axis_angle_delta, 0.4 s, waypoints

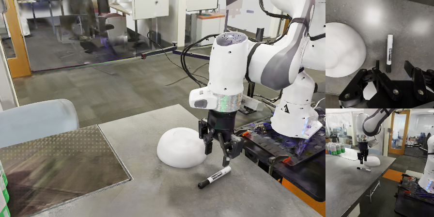R 524 131 81, 0 0 -100, -13 99 0, 63. Camera 984 602 582, -45 -76 -47, -86 51 0

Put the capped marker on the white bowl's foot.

position: 0.1 0.1 -5.0; rotation: -0.81 0.58 0.05 0.2; gripper: 3.8
